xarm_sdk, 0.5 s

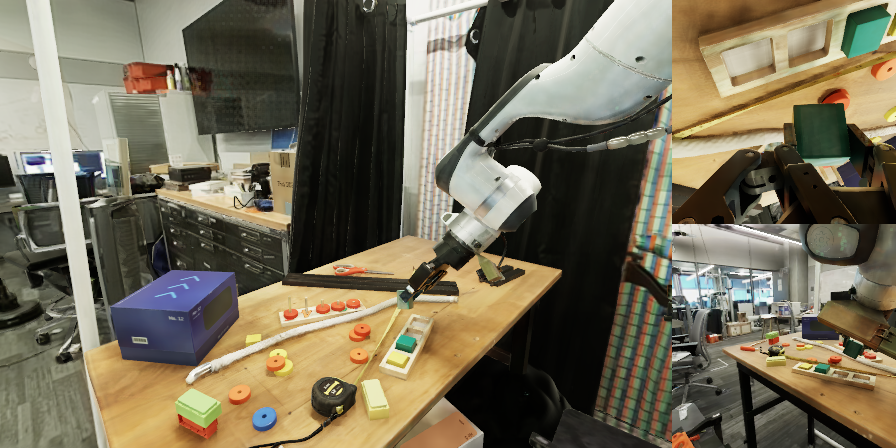R 498 -98 87, 46 43 -77, -22 90 37, 37. Camera 115 474 432, 71 -66 -25, -68 -73 -3
arm.set_servo_cartesian([498.5, -98.1, 86.5, 154.4, 31.0, 179.9])
arm.set_gripper_position(381)

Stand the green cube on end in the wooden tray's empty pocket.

arm.set_servo_cartesian([477.6, -122.1, 56.5, 165.4, 44.4, 187.1])
arm.set_gripper_position(3)
